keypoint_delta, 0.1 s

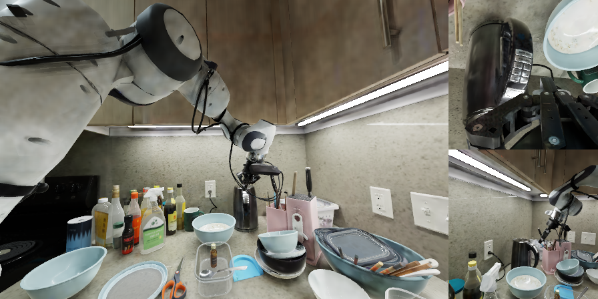R 98 143 729, -26 86 44, -93 -10 -35, 1. Camera 403, 0 -8 100, 100 3 0

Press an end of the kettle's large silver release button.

R526492541491502492499502494
